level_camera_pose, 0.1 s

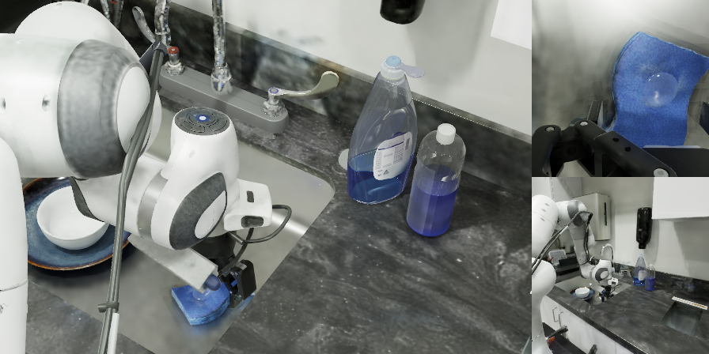R -80 1002 756, 0 100 0, -75 0 66, 88. Camera 873, 0 71 71, 100 0 0
R480750439500600500425500566088

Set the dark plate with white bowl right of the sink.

R479741440497600502424497565048
